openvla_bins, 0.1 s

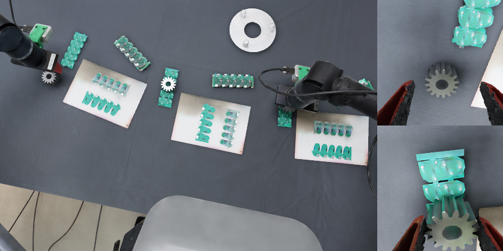R 279 -53 906, 1 16 99, 98 21 -4, 42. L -389 -157 894, 0 15 99, 98 22 -4, 61. Camera 919, 0 -15 -99

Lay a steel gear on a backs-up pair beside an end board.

128 128 128 128 128 128 90 127 130 129 129 128 127 187
